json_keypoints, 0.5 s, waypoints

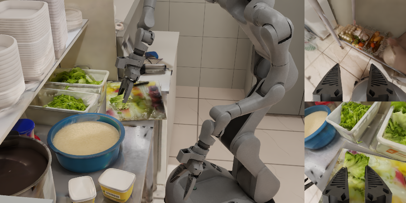R 527 -238 64, 43 12 -89, -1 -99 -14, 70. L 436 241 -191, 48 2 -88, 2 -100 -1, 119. Base. Camera 1091 1435 1101, -34 -78 -52, -92 40 0
{"right": {"points": [475.6, -252.1, 171.6, 527.7, -192.8, 70.6, 526.5, -282.2, 57.8]}, "left": {"points": [378.0, 238.5, -85.9, 437.2, 171.9, -192.2, 433.9, 311.0, -190.1]}, "base": [0.0, 0.0, 0.000]}

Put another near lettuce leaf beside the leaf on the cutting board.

{"right": {"points": [476.7, -250.5, 180.8, 529.6, -190.5, 80.1, 528.5, -282.0, 67.3]}, "base": [-0.2, 0.0, 0.000]}
